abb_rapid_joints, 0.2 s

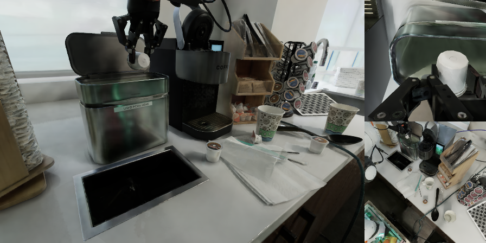R joints 27 36 -7 -62 0 113 14, 745 289 271, 27 3 -96, -13 99 0, 41. Camera 275 482 315, 74 -54 -41, -57 -82 4
MoveAbsJ [27.2,35.8,-7.4,-61.9,0.2,113.0,13.9], vmax, fine, tool0;
g_MoveTo 40.6;

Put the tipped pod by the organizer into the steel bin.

MoveAbsJ [26.0,35.7,-6.8,-63.1,2.0,114.9,13.6], vmax, fine, tool0;
g_MoveTo 1.2;
